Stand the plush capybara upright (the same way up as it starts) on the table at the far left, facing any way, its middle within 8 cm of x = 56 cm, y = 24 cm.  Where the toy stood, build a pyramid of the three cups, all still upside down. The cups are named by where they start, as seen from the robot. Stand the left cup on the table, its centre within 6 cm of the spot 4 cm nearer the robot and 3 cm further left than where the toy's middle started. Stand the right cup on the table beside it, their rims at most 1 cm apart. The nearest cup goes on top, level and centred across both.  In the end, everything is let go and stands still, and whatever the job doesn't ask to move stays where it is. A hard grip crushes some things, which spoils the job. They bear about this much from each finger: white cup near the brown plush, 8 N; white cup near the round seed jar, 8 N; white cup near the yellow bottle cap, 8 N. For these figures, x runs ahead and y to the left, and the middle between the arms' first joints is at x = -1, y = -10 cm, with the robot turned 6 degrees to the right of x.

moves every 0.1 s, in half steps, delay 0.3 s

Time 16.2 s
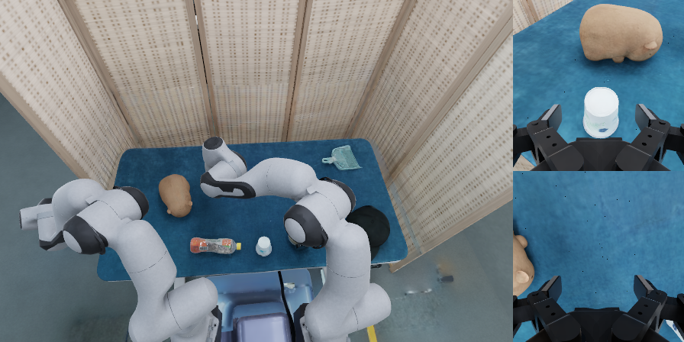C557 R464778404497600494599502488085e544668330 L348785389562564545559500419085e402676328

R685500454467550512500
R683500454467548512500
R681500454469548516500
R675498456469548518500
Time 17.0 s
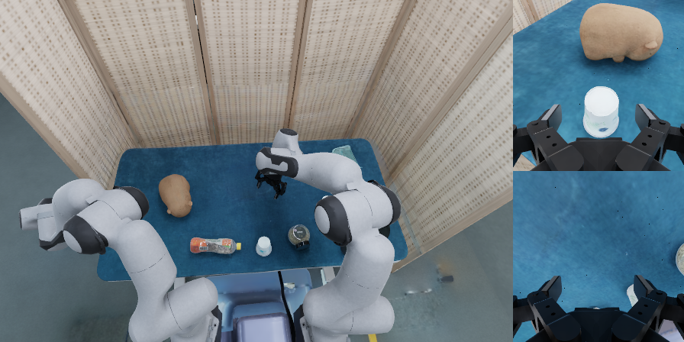C557 R516782405477593471578500438085e564660327 L348785388562564545559500419085e402676328

R653494462480550529500
R649494466482550533500
R644496470484550535500
R640500475485550537500
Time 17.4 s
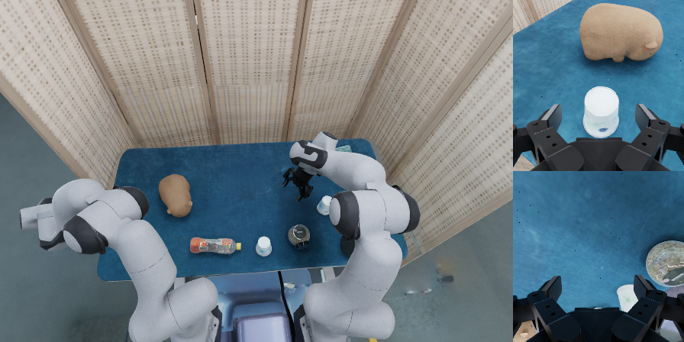C557 R543784405460586470559499419085e574660326 L348785388562564545559500419085e402676328

R632504481487548537500
R621504490491546538500
R598502499494538536500
R580498503496532534500
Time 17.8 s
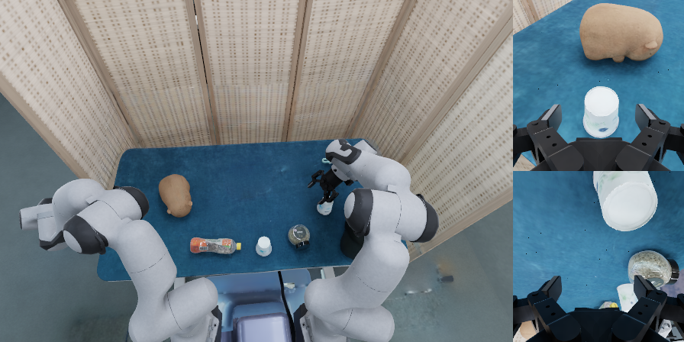C557 R569784403443579477535499407085e584661325 L348785388562564545559500419085e402676328

R548494505498524528500
R524490506501516522500
R500486504503510518500
R486482501503504514500
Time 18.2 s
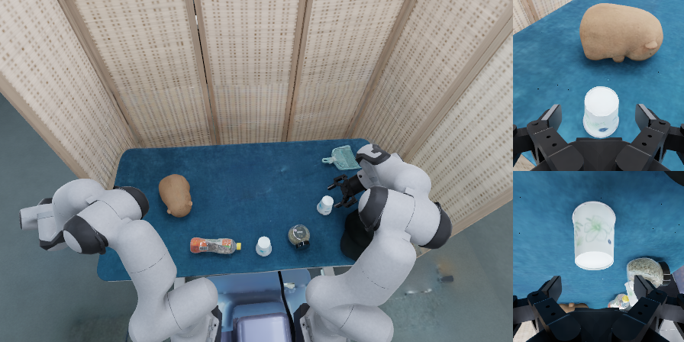C557 R588787402430571487516498401085e594665326 L348785388562564545559500419085e402676328

R482480499503502514500
R482480497503502512500
R482480497503502512500
R482482495503502512500
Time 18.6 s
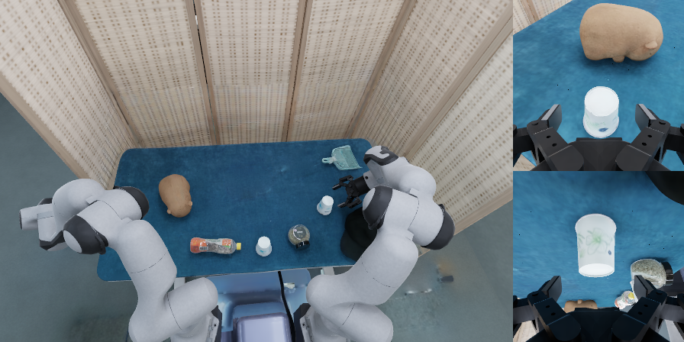C557 R592788403428568491511498401085e597667326 L348785388562564545559500419085e402676328

R486484495503500510500
R492488493502500506500
R496492494
R498496496
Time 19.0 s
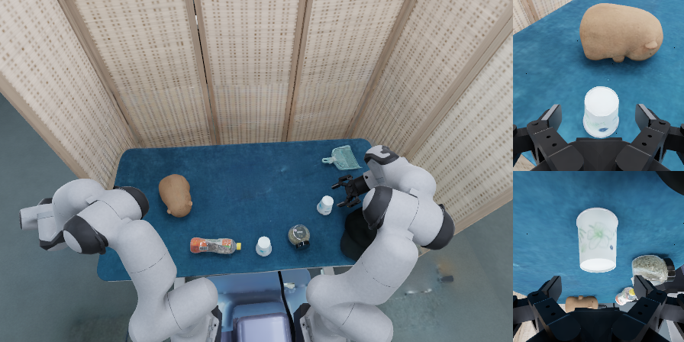C557 R590787404425566491511499401085e597667326 L348785388562564545559500419085e402676328

R498496496
R498498496
R496498496
R498498496
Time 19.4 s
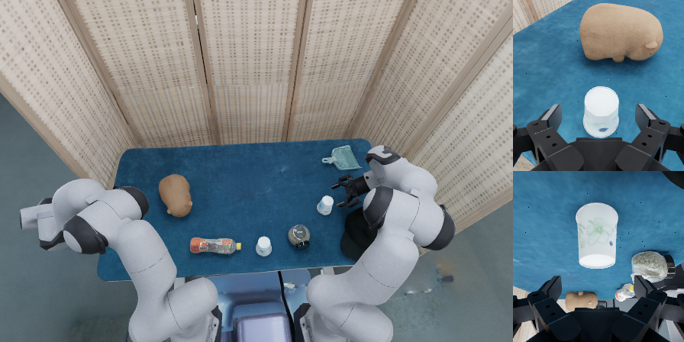C557 R590786403424564492511499401085e597667326 L348785388562564545559500419085e402676328

R498498496
R498498496
R500498496
R500498496
R500500496
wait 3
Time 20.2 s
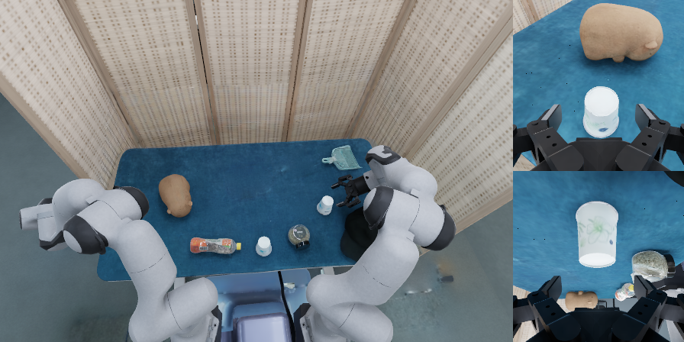C557 R589785403424564492511500401085e597667326 L348785388562564545559500419085e402676328

hold
hold
R496512502 L508510505
R488522501 L517518509
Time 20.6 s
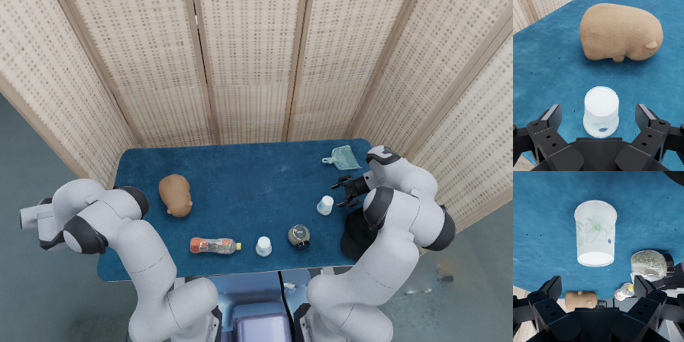C557 R589785403424564491511499401085e597667326 L348785388562564545559500419085e402676328

R468548500 L541542523
R448572501 L562562534
R436580502 L571574543
R430584503 L571574545
R443570506 L554558536
R459554507 L534540524
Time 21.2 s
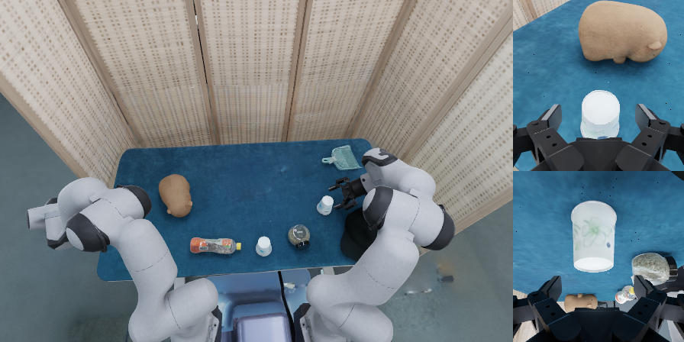C557 R585789401424565492510499401085e597667326 L353790391562564546559499420085e403677330

R477534511 L515520513
R491522513 L502506506
R497516514
R499514514 L498498502
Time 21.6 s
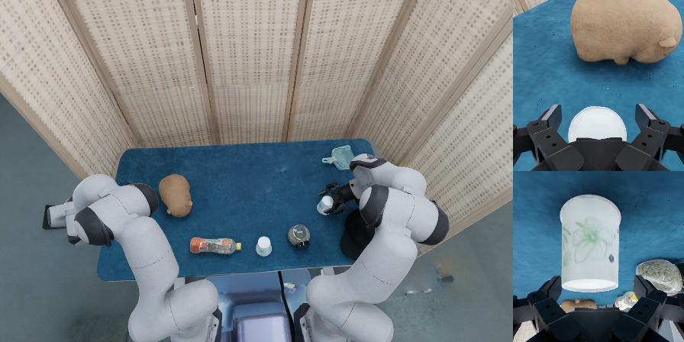C557 R577798400424565491511498401085e596669329 L362799397563564544559498419085e406679334

R497514514 L498496504
R497514514 L498496502
R497514512 L500496502
R499514510 L500496502
R499510510 L502496502
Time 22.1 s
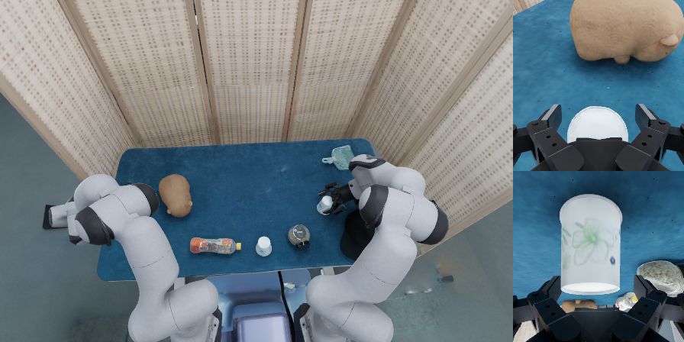C557 R576798400424565491510499401085e596669330 L362800397562564544559499419085e406680334

R503506508 L502494502
R505502508 L502494502
R504498506 L500494502
R502496502 L500494502
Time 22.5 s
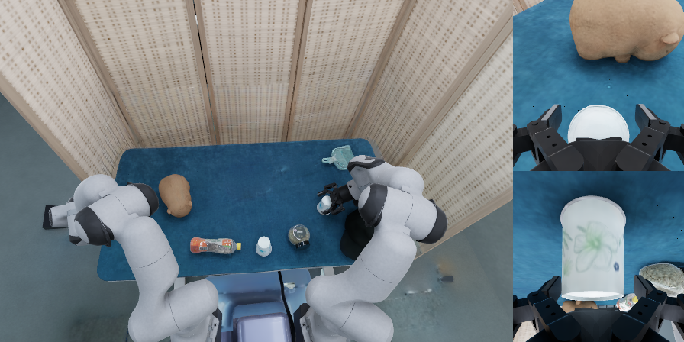C557 R576800401424565492511499401085e596670330 L362801397562564545559500419085e405680334

R500496500 L500496500
R498496496
R498496496
R498496496
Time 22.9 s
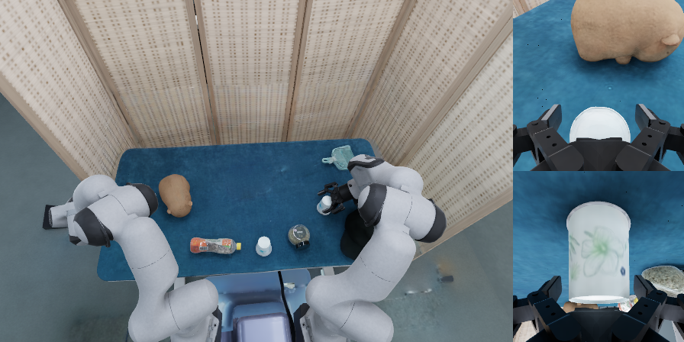C557 R576800402424565492510500401085e596671331 L362800397562564545559500419085e405679334

R498496496
R498496496
R498498496
R500498498
hold
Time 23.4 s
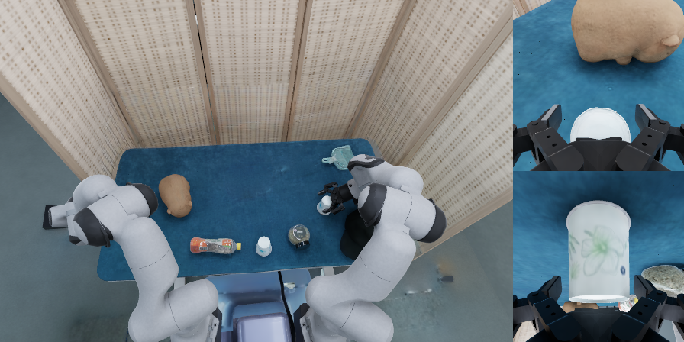C557 R576800402424565492511500401085e596671331 L362800397562564545559501419085e405679333

R500498498500500500461 L500500500500500500461
R500498498500500500461 L500500500500500500461
R500498498500500500462 L500498500500500500461
R500498500500500500477 L500498500500500500477
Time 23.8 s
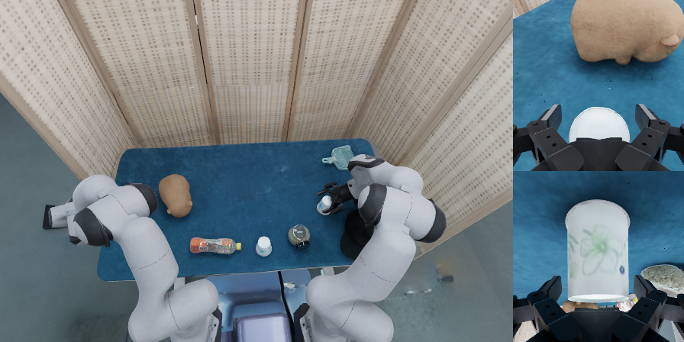C557 R576800402424564492511500401084e596671331 L362800397562564545559500419085e405679333

R500498500500500500491 L500498500500500500492
hold
hold
hold
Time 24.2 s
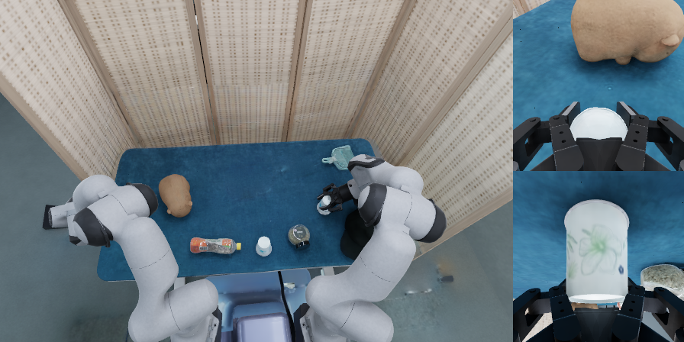C557 R576800402424564492511499401046e596671331 L362800397562564545559500419046e405679333

R500488500 L502490498
R500478500 L502480498
R500448500 L502448498
R502422500 L502420498
R502406500 L502392496
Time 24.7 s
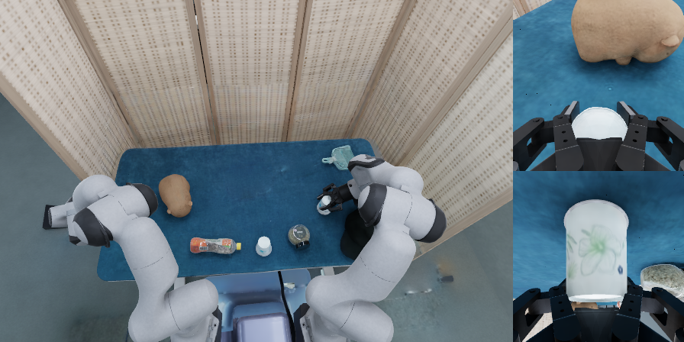C557 R576800402424564491511499401046e596671331 L362799397562564546559501419046e405679333

R504402498 L505376490
R503422492 L507382486494504498500
R503446488 L509396483494504498500
R501474484 L511430483492504497500
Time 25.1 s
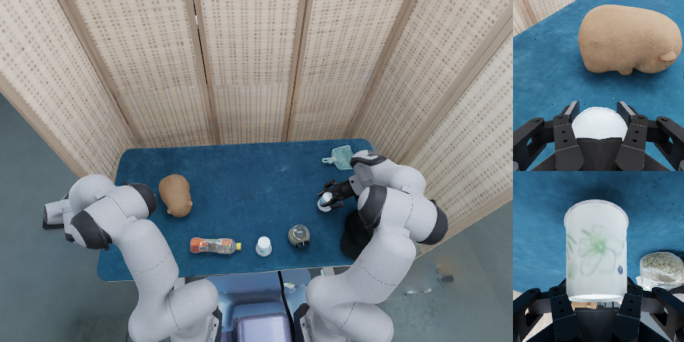C557 R576791403423563491512501401046e594667328 L361789399561563548560503420046e407674330

R501494480 L511458485492504499500
R499502480 L511484485492504499500
R501504480 L511498487492504499500
R501502482 L509504487492504499500
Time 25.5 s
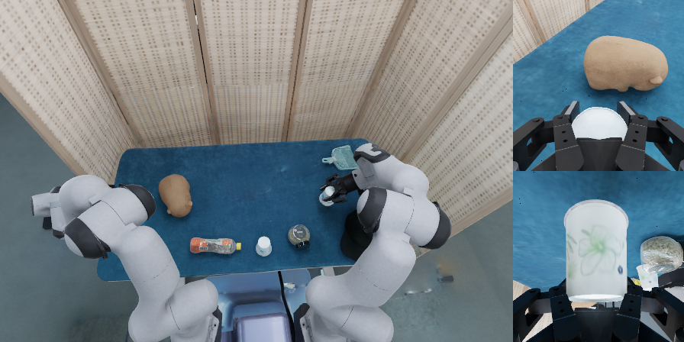C557 R576782404423564492512502401046e592663324 L360773399561563548560503420046e410666323

R501500484 L507504486492504499500
R501500486 L505504488492504499500
R503498490 L503502488492504499500
R502498494 L503502490492502499500
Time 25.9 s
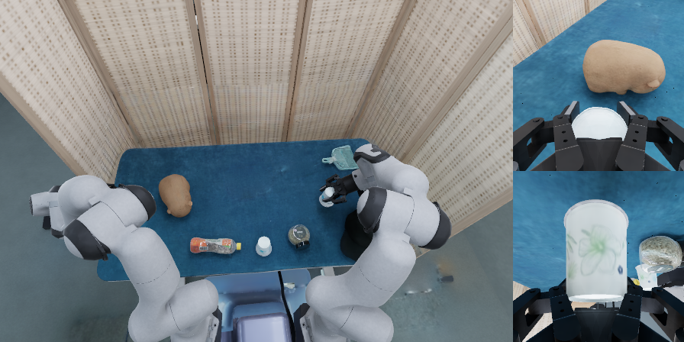C557 R576783403423564492511501401046e592663324 L361772399561563548560503420046e411665322

R502498496 L502500494
hold
hold
R500504502
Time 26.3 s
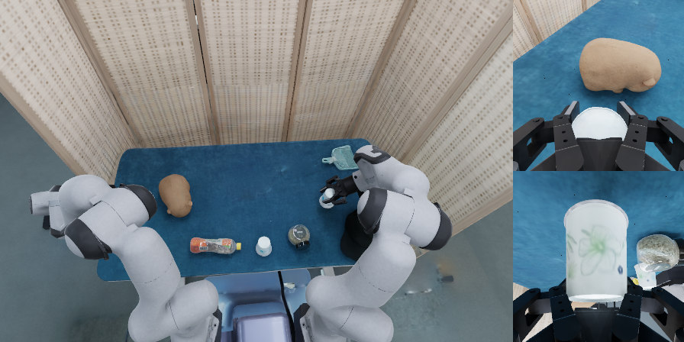C557 R576782402423563492510499401046e592663323 L362772397562564546559501419046e411665322

R502506502
R502504502
R502504502
R502504502
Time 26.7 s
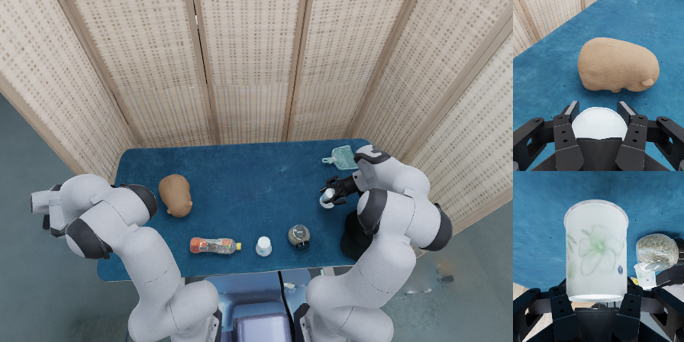C557 R576782402424564492510500401046e591662323 L362772397562564545559500419046e412665322

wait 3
R486504503
R472504506
R429506509
R391508515
R348508518
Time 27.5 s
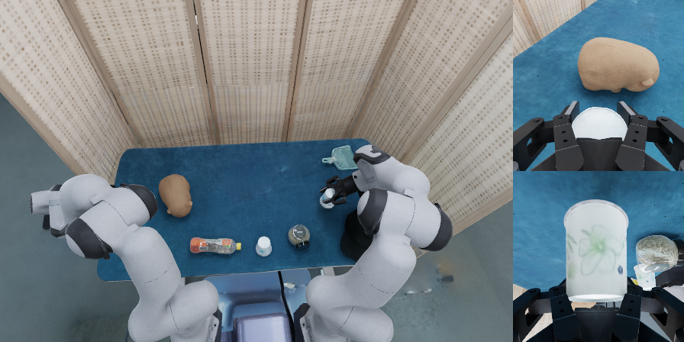C557 R576782402424565492511500401046e591662323 L362772397562564545559500419046e412665322

R318508522
R306506521 L510500499502502500500
R304502521 L522498495502504500500
R310500519502506502500 L557492488502508500500
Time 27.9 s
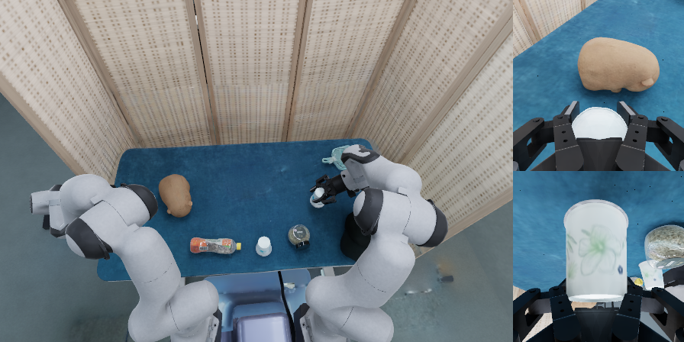C557 R562784404424565490512499401046e588662324 L362772397562564545559500419046e412665322

R314500522502506502500 L592486480502512500500
R318504522502506502500 L636478469502518500500
R318508524502506504500 L669470461504520500500
R324516526500506504500 L685466456506520502500
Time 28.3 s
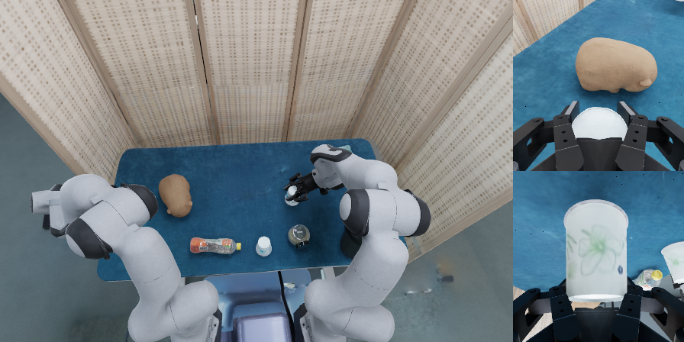C557 R532785407425565490513499401046e579662327 L364772396563564543557499418046e413664322

R332524531500504506500 L694466453508520505500
R363540535498504506500 L695472457508520505500
R391554539497506508500 L695480461506520502500
R435570536497506508500 L692494473504520502500
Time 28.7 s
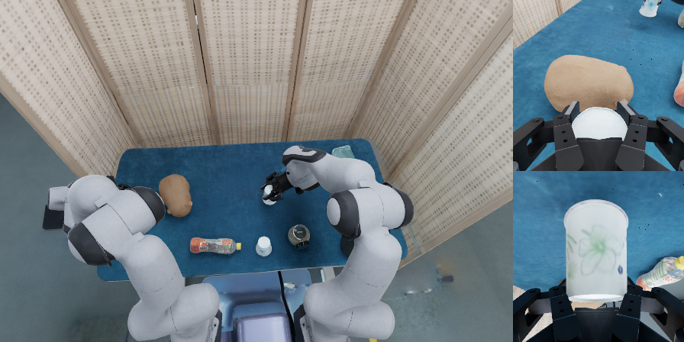C557 R505785407426567491513500401046e571663329 L384769393568564535548497412046e420657315

R466582534497508508500 L688508482504520502500
R482572529499506508500 L681524498502520504500
R488558527501506508500 L676534512502520504500
R486536525503504508500 L668544533504516502500
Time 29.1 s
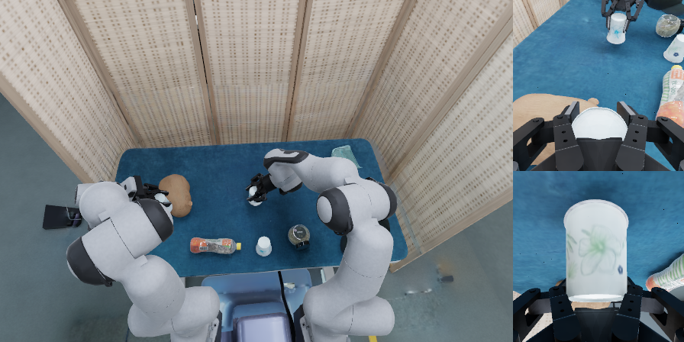C557 R491792408426567490513499401046e566668335 L412767390572563528537499407046e428650304

R488518523503504508500 L663554547504514500500
R488508523504502506500 L652568560504514500500
R489504521504502506500 L642584570502514500500
R489504519504502506500 L627592579502514500500
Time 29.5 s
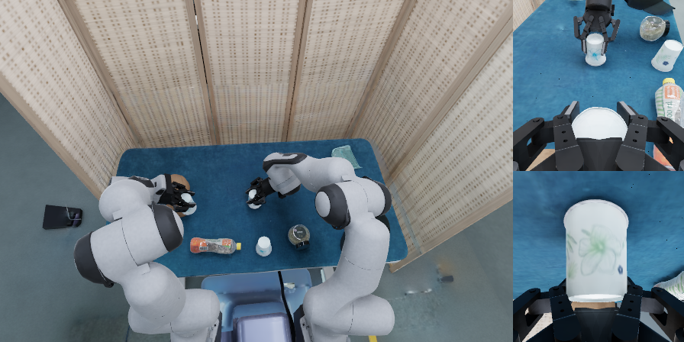C557 R490800409426566490511498401046e567673340 L438770392574564518525499403046e433649303

R489506517504502506500 L615594586504514500500
R491508513 L595586580504512500500
R493510510 L579574573506508500500
R494508506 L556556558506504500500
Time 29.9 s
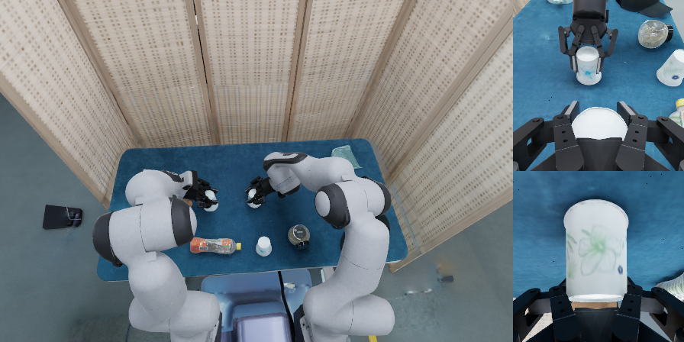C557 R490799410425566491511499401046e567674341 L460778399576564511516498401046e439653312

R496502502 L537540547508502501500
L520524531508500501500
L511514523508498499500
L505510516508496499500
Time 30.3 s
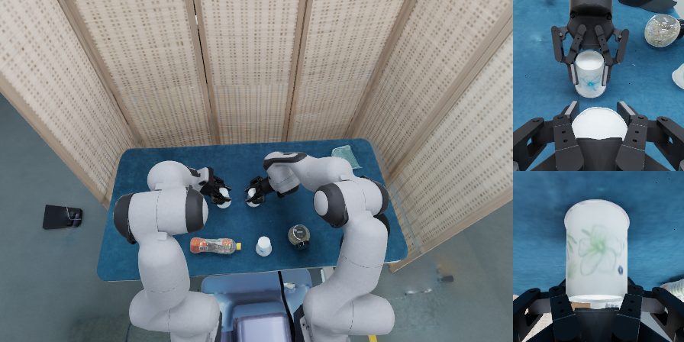C557 R489800412424565493510500400046e566675342 L472787407576564505510497401046e443659324

L505510514506496498500
L505510512506496498500
L505510512506496498500
L505512510506496500500
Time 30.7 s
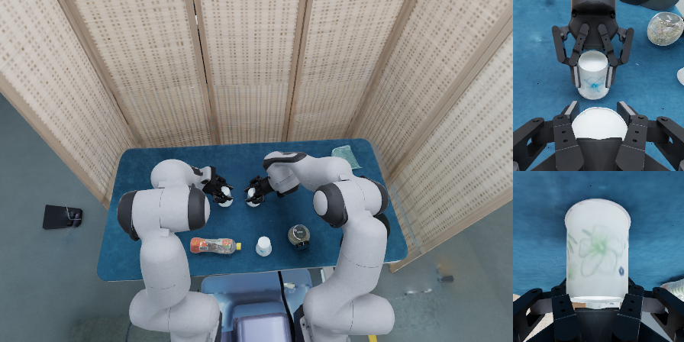C557 R489800412424564493510500401046e566675342 L473788409576565505508497400046e443661326

L504512506
L504508502
L504504500
hold
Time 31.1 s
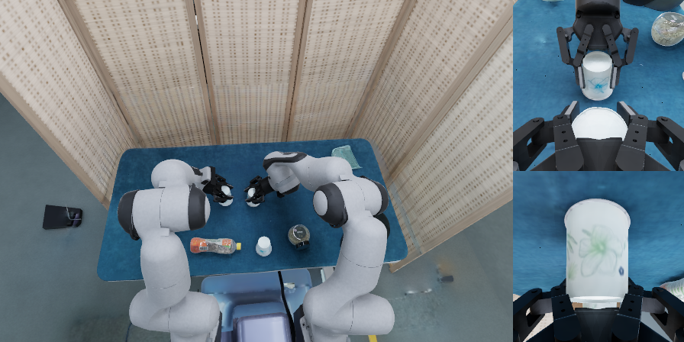C557 R489800412424564492510500401046e566675342 L473789410577564508510500401046e443661327

hold
hold
L500496500
L500496500
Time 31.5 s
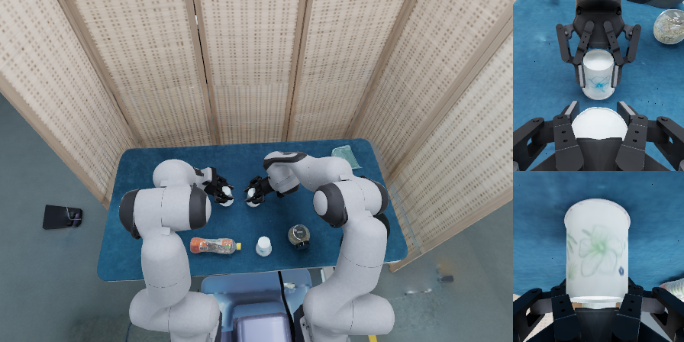C557 R489800412424564492510500401046e566675342 L474790411576564508510500401046e444661327

L500496500
L500496500
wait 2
R502500498498500500539
R502498498498500500539
R502498498498500500538
R500498498500500500527 L500496498
R500498500500500500515 L514502501
L526508502
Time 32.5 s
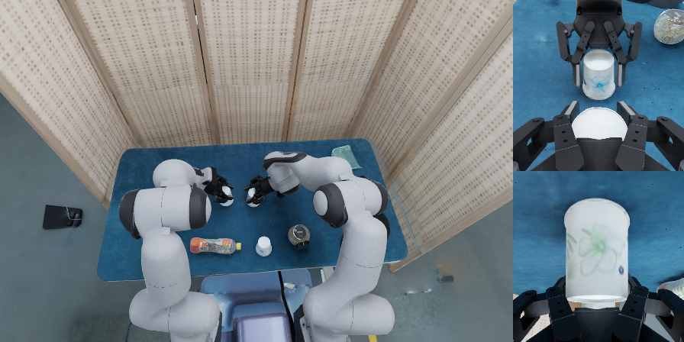C557 R489800412424564492510500401064e566675342 L474790411576564508510500401046e444661327

R508486501 L556522504
R518476501 L580536505
R544444503500500496500 L578552503
R572414507501500492500 L568564503
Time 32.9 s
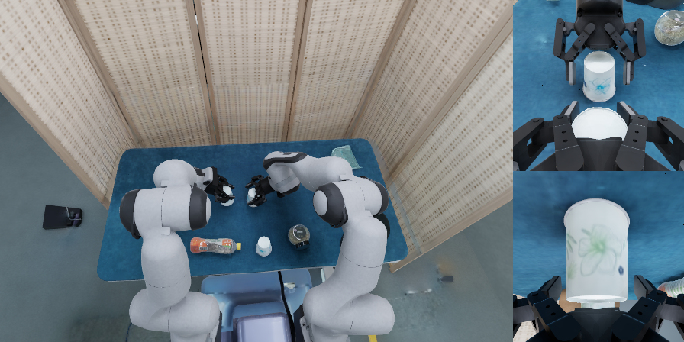C557 R489800412424564492510500401085e566675342 L476790411576564509511501401046e444662328

R600394505502500476500 L540562505
R620386500503500462500 L519556509
R615396494503500458500 L503540512
R599410487503500458500 L499526512
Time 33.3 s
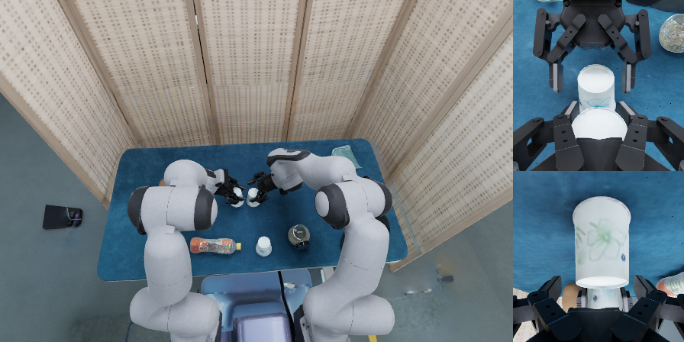C557 R493794414424564493510501400085e567671339 L487794411576564509511501401046e448663329

R571440483500498466500 L497516510
R549466483500498474500 L497512510
R527490484499498482500 L497512508
R515506487499498488500 L498512506
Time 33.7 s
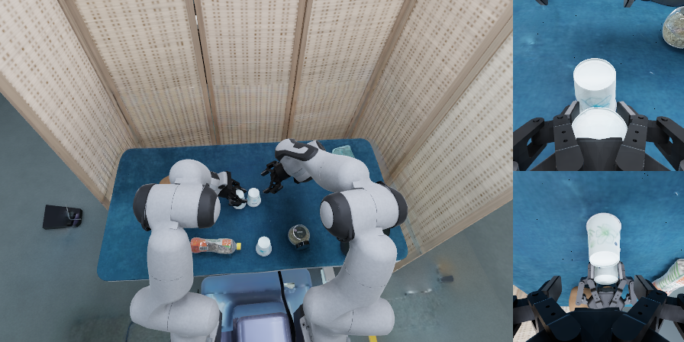C557 R509778416435576495509501400085e567661327 L489799411576564508511500401046e449666332

R511512489499498490500 L498512506
R509510493499498492500 L498510504
R508508495499498492500 L498508504
R508506497499498492500 L498504502
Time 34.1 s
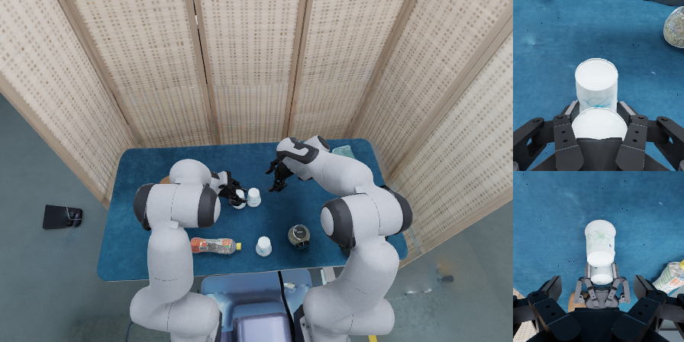C557 R513774415440580495510501400085e566657322 L489799411576564508511500401046e449666332

R504504498498500494500
hold
hold
hold
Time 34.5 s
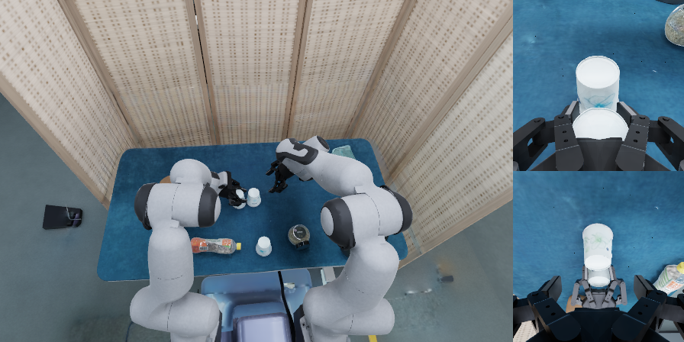C557 R514775414442581494510500401085e566657322 L489800412576564508511500401046e449667333

hold
hold
hold
hold
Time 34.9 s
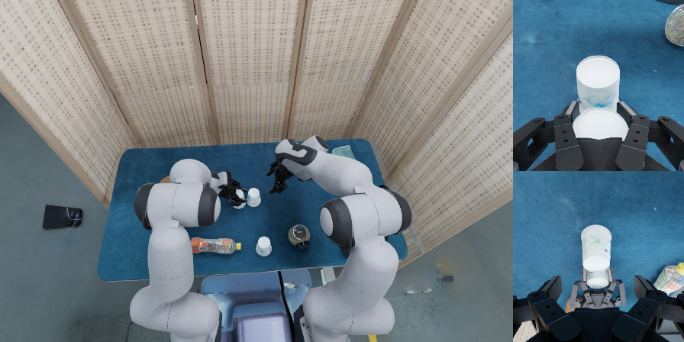C557 R514776414443582493510499401085e566657322 L489800412576564508511500401046e449667333

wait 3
L500502500500500500539
L500500500500500500539
L500500500500500500539
L502496500500500500526
L498480500500500500514
L492466499
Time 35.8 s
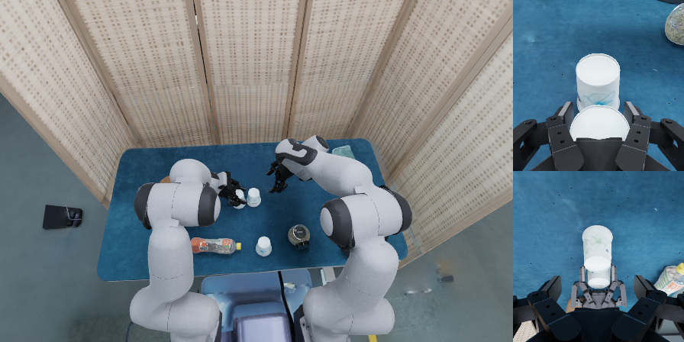C557 R514775415443582494510499400085e566657322 L488801412576564508511500401065e449667334

L468436494
L447406486
L440386464498504500500
L442376438496506500500
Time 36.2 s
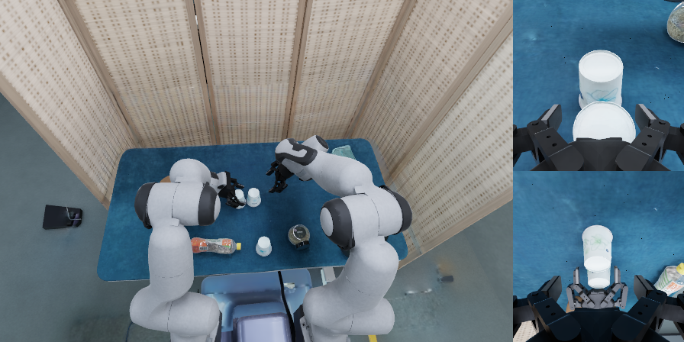C557 R514775415443582494510499400085e566657322 L488801413576564509511501401085e448667334

L475400390494508500500
L510428350492510501500
L544462315490514501500
L566484294492518503500
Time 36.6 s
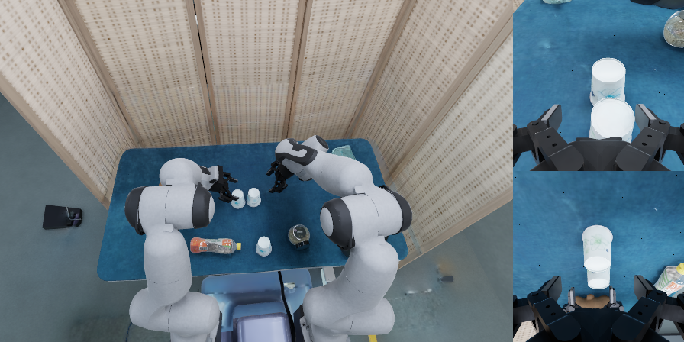C557 R514775415443582494510499400085e566657322 L480790414577563510510504401085e446662328

L576494287496520504500
L576498291498518506500
L573494302500514504500
L567492314502512504500
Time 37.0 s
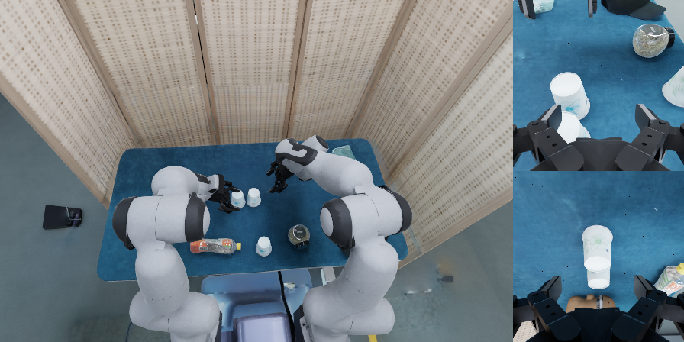C557 R514775415443582494510499400085e566657322 L485786395578562504505500400085e445655317

L553490339502510502500
L541490362502510502500
L525488395502506502500
L515488423
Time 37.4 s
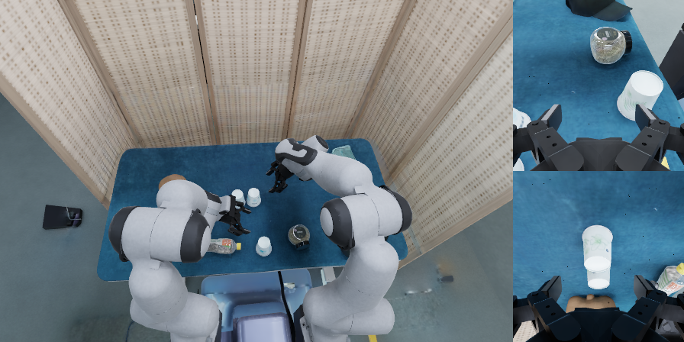C557 R514775415443582494510499400085e566657322 L497788370578563497497499400085e447650306

L505486448
L501486462
L498486470
L496488474
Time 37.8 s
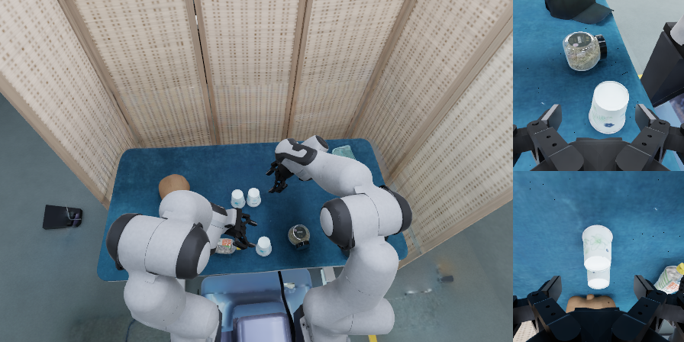C557 R514775414443582494510499400085e566657322 L502788357577563494493499400085e448648300

L498488474
L498488472
L498488476
L499486482
